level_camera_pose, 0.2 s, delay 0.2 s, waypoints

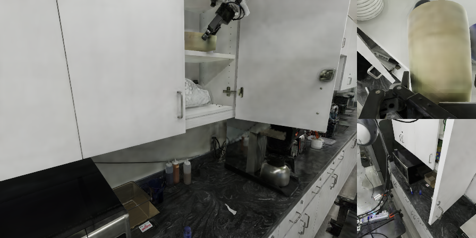R 117 -161 845, -65 75 11, 19 1 98, 88. Camera 685, -1 23 97, 100 2 0
R529460461435575511519501598088

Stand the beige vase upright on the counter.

R530463461436576514520500598088
